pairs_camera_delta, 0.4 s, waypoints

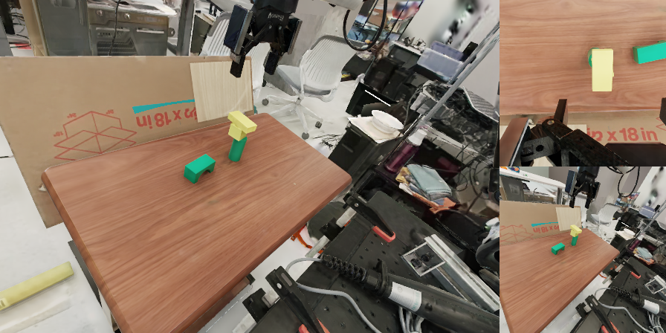R 5 -172 457, -28 73 63, -69 30 -66, 88. Camera 358, 29 -72 -63

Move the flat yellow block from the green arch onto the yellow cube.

done
